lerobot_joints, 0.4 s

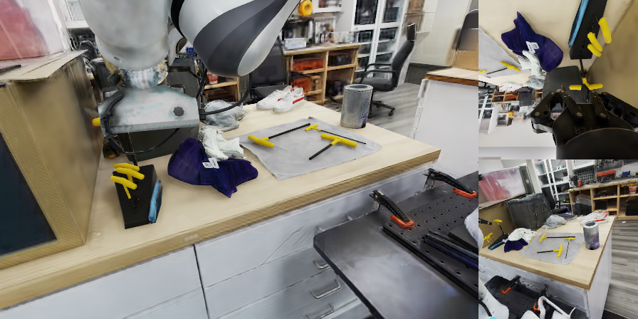R joints 60 20 2 -111 -69 132 117, 438 534 223, 75 -5 -66, 11 99 6, 45. Camera -104 561 374, 82 -33 -47, -40 -91 -6
{"j1.pos": 59.6, "j2.pos": 19.9, "j3.pos": 1.8, "j4.pos": -111.4, "j5.pos": -69.2, "j6.pos": 132.0, "j7.pos": 117.2, "grip.pos": 52}

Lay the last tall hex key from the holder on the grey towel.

{"j1.pos": 60.2, "j2.pos": 38.1, "j3.pos": -0.4, "j4.pos": -93.5, "j5.pos": -78.0, "j6.pos": 133.0, "j7.pos": 117.3, "grip.pos": 51}
